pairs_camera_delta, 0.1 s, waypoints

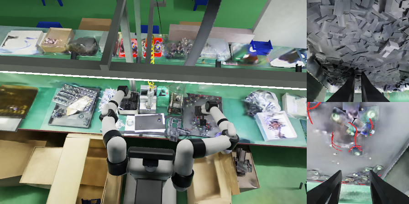R 347 78 1408, 1 21 98, -100 1 0, 39. L -182 -28 1498, 2 20 98, -99 -10 4, 8. Camera 1343, 1 -52 -86

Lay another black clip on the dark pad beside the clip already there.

R: position x=-6 y=+1 z=+24 rotation rx=-2.2 ry=-0.2 rz=+1.6 grip=+2 | L: position x=+2 y=+3 z=+1 rotation rx=-0.1 ry=+0.3 rz=-0.1 grip=-1
